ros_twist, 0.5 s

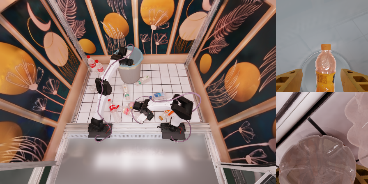R 102 -93 26, 7 -6 -100, 65 76 0, 55. L 585 73 203, 64 -25 -73, -40 -91 -4, 52. Camera -211 -42 954, 51 3 -86, 0 -100 -3

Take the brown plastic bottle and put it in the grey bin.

right_twist: {linear: {x: 0.047, y: 0.018, z: 0.187}, angular: {x: -0.20, y: -0.31, z: 0.22}}
right_gripper: {position: 0.049}
left_twist: {linear: {x: -0.058, y: 0.017, z: 0.172}, angular: {x: -0.11, y: -0.19, z: 0.00}}
left_gripper: {position: 0.053}
